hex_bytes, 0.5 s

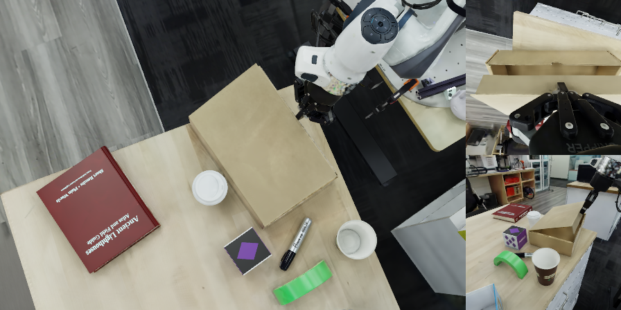R 155 1195 344, -28 94 -19, 56 0 -83, 0. Camera 1350, 0 98 20, 100 0 0

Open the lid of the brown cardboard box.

71580171A800800800FF8
